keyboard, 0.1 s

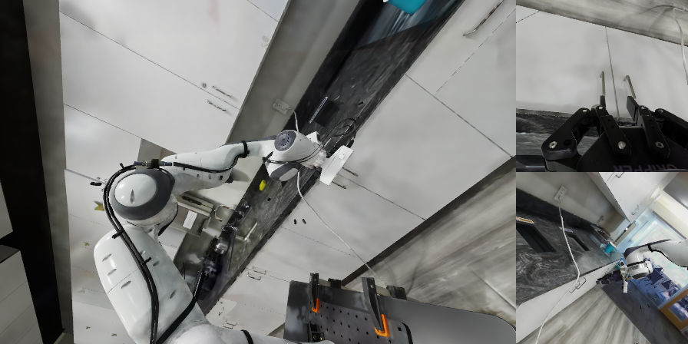R -103 429 624, -7 88 46, -99 0 -14, 40. Camera 406, -39 21 90, 47 89 0

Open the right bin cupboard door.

> f2 w1 x1
